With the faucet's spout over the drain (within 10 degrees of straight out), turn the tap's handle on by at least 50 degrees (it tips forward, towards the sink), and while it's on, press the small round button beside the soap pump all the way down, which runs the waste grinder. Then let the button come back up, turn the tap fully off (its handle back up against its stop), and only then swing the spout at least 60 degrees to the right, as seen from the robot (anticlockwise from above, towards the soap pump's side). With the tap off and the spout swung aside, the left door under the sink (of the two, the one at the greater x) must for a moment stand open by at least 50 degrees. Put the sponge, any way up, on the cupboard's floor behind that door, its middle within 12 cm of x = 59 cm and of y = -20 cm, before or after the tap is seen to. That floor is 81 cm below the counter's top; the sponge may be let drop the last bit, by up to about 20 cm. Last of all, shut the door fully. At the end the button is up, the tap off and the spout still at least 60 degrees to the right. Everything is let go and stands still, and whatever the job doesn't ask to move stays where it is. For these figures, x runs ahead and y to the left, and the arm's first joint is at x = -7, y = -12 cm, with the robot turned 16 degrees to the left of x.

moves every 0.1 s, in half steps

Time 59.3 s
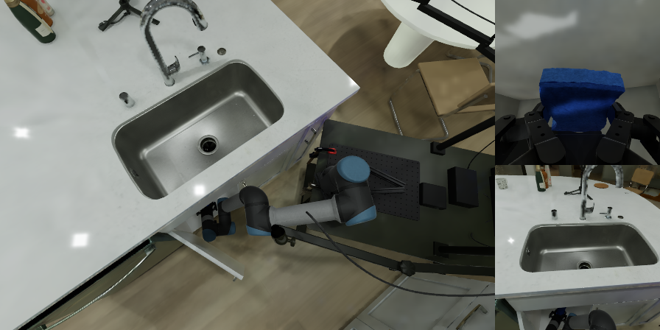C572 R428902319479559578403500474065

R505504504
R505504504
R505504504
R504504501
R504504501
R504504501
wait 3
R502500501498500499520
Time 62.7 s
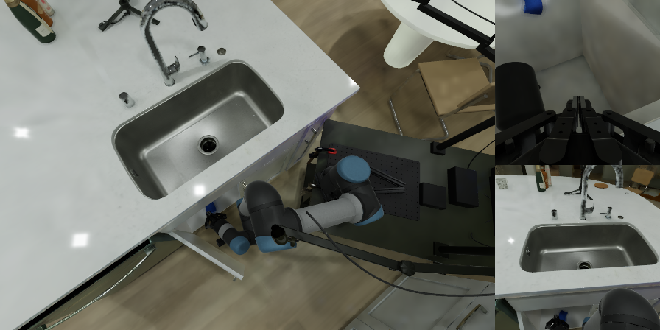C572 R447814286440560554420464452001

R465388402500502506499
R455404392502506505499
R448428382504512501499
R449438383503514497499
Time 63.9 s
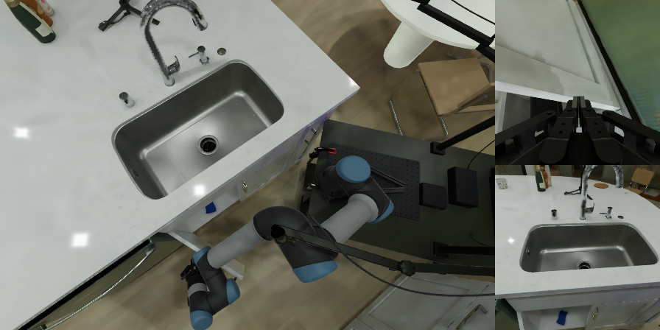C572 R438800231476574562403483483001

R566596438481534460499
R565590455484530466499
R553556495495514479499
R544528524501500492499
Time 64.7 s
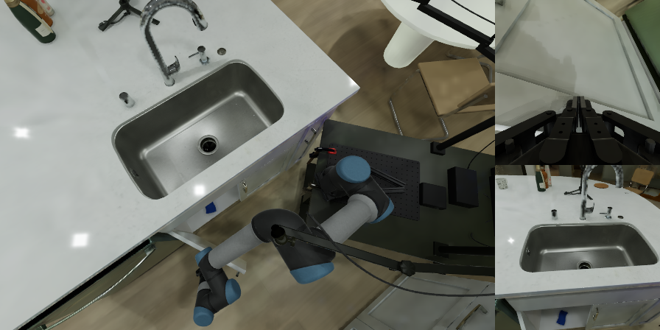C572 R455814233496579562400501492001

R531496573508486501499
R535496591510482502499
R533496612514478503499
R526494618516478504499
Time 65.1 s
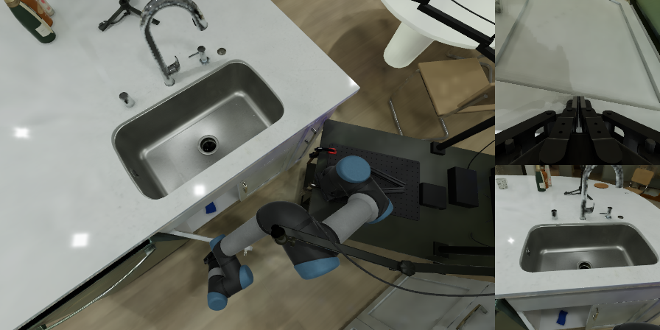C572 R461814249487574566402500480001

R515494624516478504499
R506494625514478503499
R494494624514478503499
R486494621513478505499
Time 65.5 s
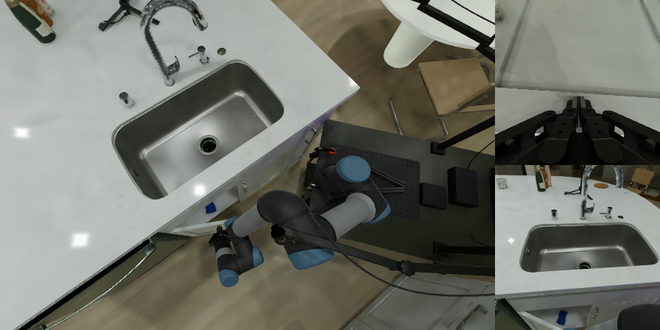C572 R462813272476567570406500467001

R479496608513482505499
R478500594511484504499
R476502577510486502499
R477502568510486502499
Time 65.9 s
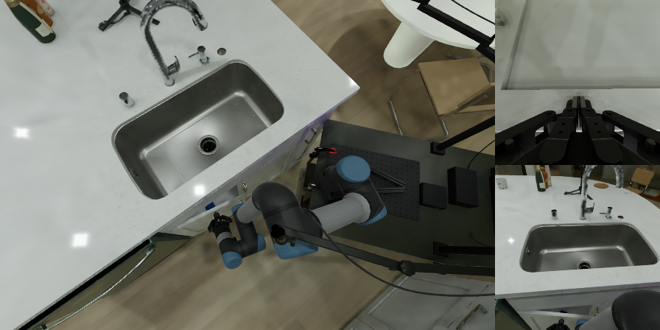C572 R458813288466562571410500457001

R480502557508490501499
R483502549506492502499
R486504535504494501499
R491504529504496501499
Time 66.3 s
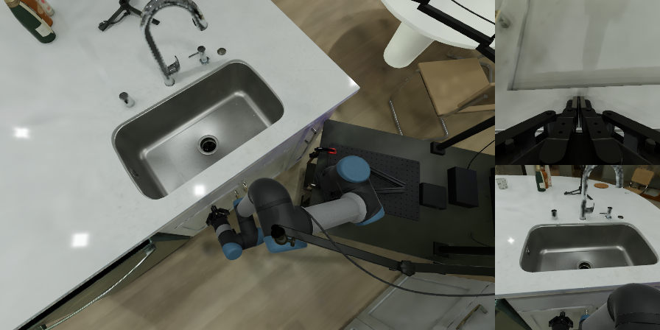C572 R454812295461559571412500452001

R496504516
R499504508
R501504503
R501504503
R501502503
R501502503
hold
R501502503
R499502504
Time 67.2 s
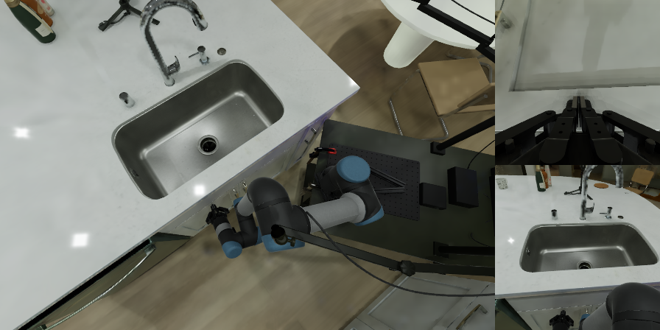C572 R454813297461558571412500452001

hold
R500500500
hold
R501500498
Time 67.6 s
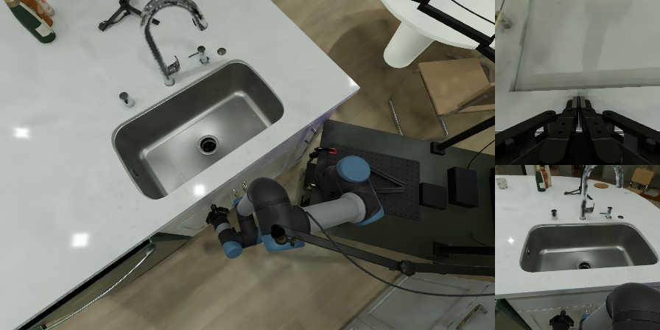C572 R454813297461558571412500452001

hold
hold
R514488480500500500540
R526478461500500500540
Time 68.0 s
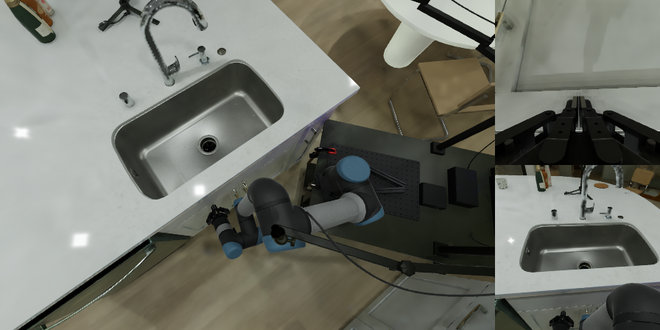C572 R455812295461558571412501452009

R541466441500500500540
R545462436499500502540
R540466443499500502540
R531472454499500502540
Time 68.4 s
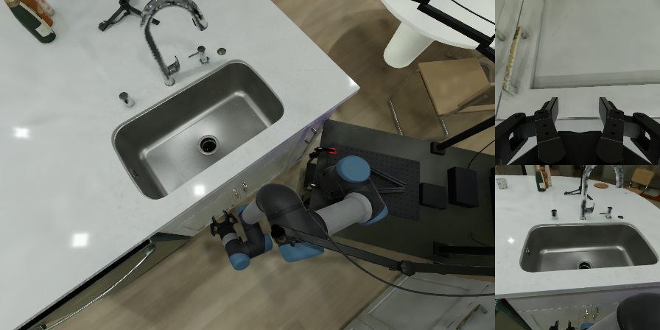C572 R463807285461558571412500452056

R514484475500498500535
R507490488500498500523
R501496498500500500511
R503496499
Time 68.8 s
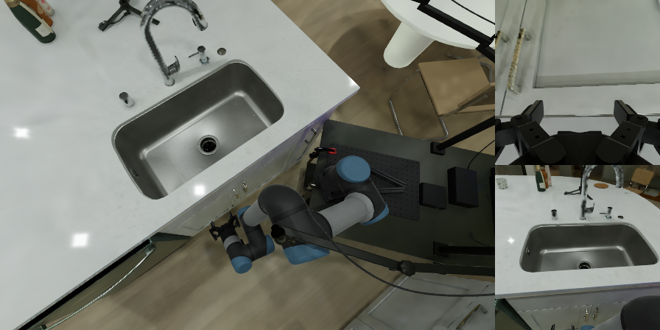C572 R464806283461558571412501452085

R501496498
R499494497
hold
hold
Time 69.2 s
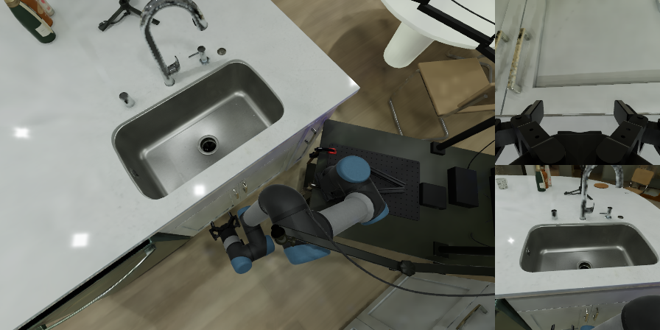C572 R464805282461558571412500452085

hold
hold
hold
hold
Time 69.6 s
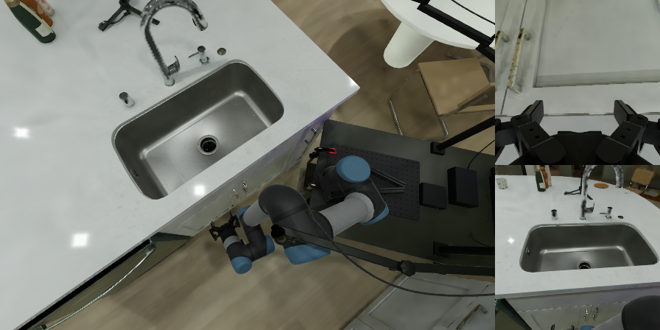C572 R464805282461558571412500452085

hold
hold
hold
hold
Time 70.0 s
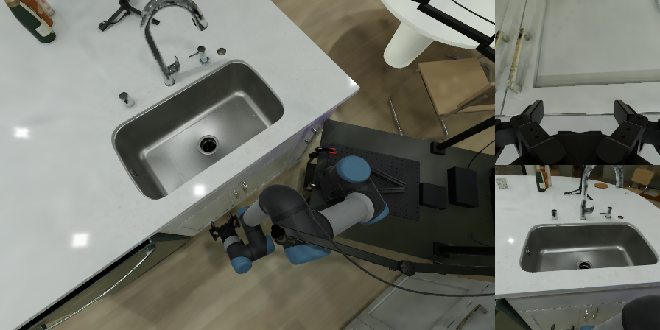C572 R464805282461558571412500452085

hold
hold
hold
hold
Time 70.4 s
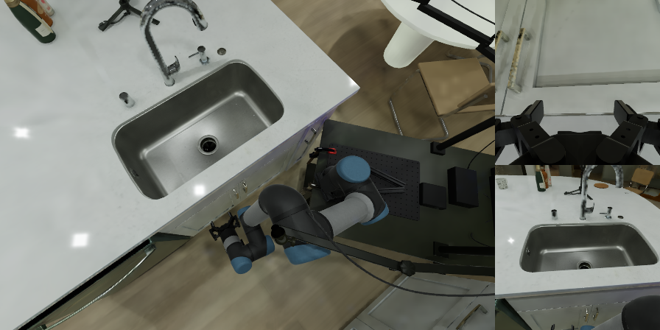C572 R464805282461558571412500452085

done
